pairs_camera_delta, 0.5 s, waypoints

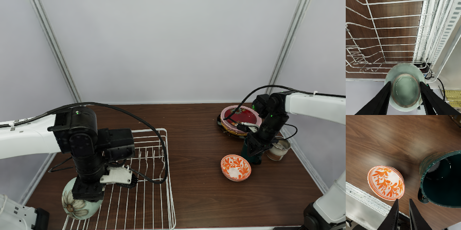R 305 148 685, -23 80 55, 88 -6 46, 19. L -213 208 496, -16 73 66, 5 67 -74, 54. Camera 657, -1 -77 -63

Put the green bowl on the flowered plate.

R: rotation rx=+0.0 ry=+0.1 rz=+0.1 grip=+1 | L: position x=+1 y=+0 z=+1 rotation rx=-0.2 ry=+0.0 rz=-0.2 grip=-41
